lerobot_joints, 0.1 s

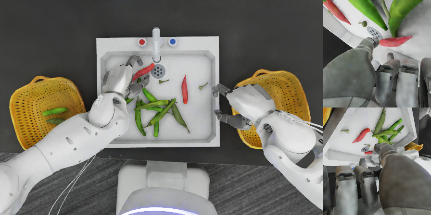R joints 84 -63 -20 106 -80 3 -9, 436 -154 158, -3 37 -93, -100 -8 0, 35, tips -48 -72 198, -45 -114 196, -24 -75 101, -4 -76 95, 16 -83 86. L joints 71 -34 -23 81 -61 -32 -30, 540 67 36, 28 -50 -82, 87 49 0, 36, tips -47 71 200, -45 114 199, -21 73 101, -1 75 98, 17 80 87. Camera 435 -1 856, -2 1 -100, 1 -100 -1
{"right_j1.pos": 83.6, "right_j2.pos": -63.4, "right_j3.pos": -19.8, "right_j4.pos": 106.0, "right_j5.pos": -79.8, "right_j6.pos": 2.6, "right_j7.pos": -9.0, "right_grip.pos": 37, "right_thumb_x.pos": -47.8, "right_thumb_y.pos": -71.7, "right_thumb_z.pos": 197.9, "right_index_x.pos": -45.3, "right_index_y.pos": -113.8, "right_index_z.pos": 196.0, "right_middle_x.pos": -23.8, "right_middle_y.pos": -74.8, "right_middle_z.pos": 101.1, "right_ring_x.pos": -3.8, "right_ring_y.pos": -76.4, "right_ring_z.pos": 95.0, "right_little_x.pos": 16.4, "right_little_y.pos": -83.2, "right_little_z.pos": 85.9, "left_j1.pos": 71.1, "left_j2.pos": -33.6, "left_j3.pos": -23.1, "left_j4.pos": 81.3, "left_j5.pos": -61.5, "left_j6.pos": -32.5, "left_j7.pos": -30.0, "left_grip.pos": 37, "left_thumb_x.pos": -46.7, "left_thumb_y.pos": 70.8, "left_thumb_z.pos": 199.8, "left_index_x.pos": -45.1, "left_index_y.pos": 114.4, "left_index_z.pos": 198.8, "left_middle_x.pos": -21.0, "left_middle_y.pos": 73.3, "left_middle_z.pos": 101.3, "left_ring_x.pos": -0.6, "left_ring_y.pos": 75.3, "left_ring_z.pos": 97.6, "left_little_x.pos": 16.9, "left_little_y.pos": 79.7, "left_little_z.pos": 86.7}

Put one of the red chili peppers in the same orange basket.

{"right_j1.pos": 83.6, "right_j2.pos": -63.4, "right_j3.pos": -19.8, "right_j4.pos": 106.0, "right_j5.pos": -79.8, "right_j6.pos": 2.6, "right_j7.pos": -9.0, "right_grip.pos": 40, "right_thumb_x.pos": -47.5, "right_thumb_y.pos": -72.5, "right_thumb_z.pos": 197.6, "right_index_x.pos": -45.3, "right_index_y.pos": -113.7, "right_index_z.pos": 196.0, "right_middle_x.pos": -23.8, "right_middle_y.pos": -74.8, "right_middle_z.pos": 101.1, "right_ring_x.pos": -3.8, "right_ring_y.pos": -76.4, "right_ring_z.pos": 95.0, "right_little_x.pos": 16.4, "right_little_y.pos": -83.2, "right_little_z.pos": 85.9, "left_j1.pos": 69.5, "left_j2.pos": -32.5, "left_j3.pos": -23.1, "left_j4.pos": 79.0, "left_j5.pos": -61.5, "left_j6.pos": -33.0, "left_j7.pos": -28.5, "left_grip.pos": 39, "left_thumb_x.pos": -46.4, "left_thumb_y.pos": 71.4, "left_thumb_z.pos": 199.6, "left_index_x.pos": -44.8, "left_index_y.pos": 113.6, "left_index_z.pos": 198.5, "left_middle_x.pos": -21.0, "left_middle_y.pos": 73.3, "left_middle_z.pos": 101.2, "left_ring_x.pos": -0.6, "left_ring_y.pos": 75.3, "left_ring_z.pos": 97.6, "left_little_x.pos": 16.9, "left_little_y.pos": 79.7, "left_little_z.pos": 86.7}
